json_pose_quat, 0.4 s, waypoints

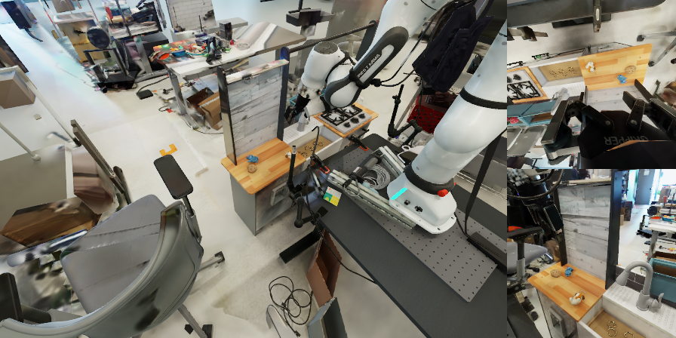R 486 154 296, 25 -5 -97, 6 100 -4, 89. Camera -109 727 884, 57 -33 -75, -50 -86 0
{"arm": {"position": [0.486, 0.154, 0.296], "rotation": [0.125, 0.025, 0.992, -0.023], "gripper": 0.089}}

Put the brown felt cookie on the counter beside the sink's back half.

{"arm": {"position": [0.509, 0.285, 0.182], "rotation": [0.163, -0.026, 0.986, 0.001]}}
